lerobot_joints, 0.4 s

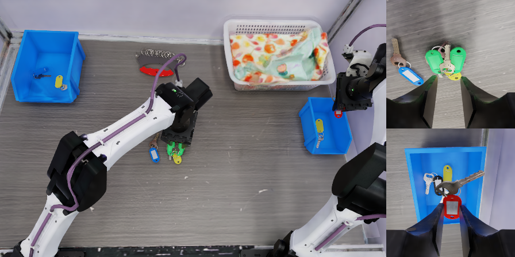R joints -26 115 107 -58 -5 -25, 411 -501 142, 41 -9 -91, -1 -100 9, 21. L joints -45 135 120 -66 -5 -33, 328 -32 53, 17 -6 -98, -21 -98 2, 33. Camera 12 -16 849, 41 -7 -91, -1 -100 7
{"right_j1.pos": -25.9, "right_j2.pos": 115.2, "right_j3.pos": 107.3, "right_j4.pos": -57.9, "right_j5.pos": -5.3, "right_j6.pos": -24.9, "right_grip.pos": 24, "left_j1.pos": -45.3, "left_j2.pos": 134.9, "left_j3.pos": 120.4, "left_j4.pos": -65.6, "left_j5.pos": -4.6, "left_j6.pos": -32.9, "left_grip.pos": 37}

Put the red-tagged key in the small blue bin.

{"right_j1.pos": -26.2, "right_j2.pos": 123.1, "right_j3.pos": 107.0, "right_j4.pos": -57.8, "right_j5.pos": -5.4, "right_j6.pos": -25.0, "right_grip.pos": 16, "left_j1.pos": -45.3, "left_j2.pos": 138.0, "left_j3.pos": 119.4, "left_j4.pos": -65.5, "left_j5.pos": -4.3, "left_j6.pos": -32.9, "left_grip.pos": 36}
